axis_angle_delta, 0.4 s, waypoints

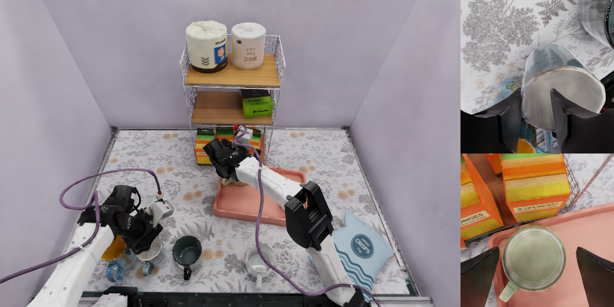R 472 -31 125, 77 -36 -52, -40 -91 3, 90. L 179 279 96, 22 -25 -94, -74 -68 1, 34. Camera -97 12 862, 64 0 -77, 0 -100 0

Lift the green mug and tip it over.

right position: 0.3 0.3 -2.7; rotation: 0.41 -0.88 -0.25 1.2
left position: 1.1 0.2 5.2; rotation: 0.17 -0.93 0.31 2.6; gripper: 3.4
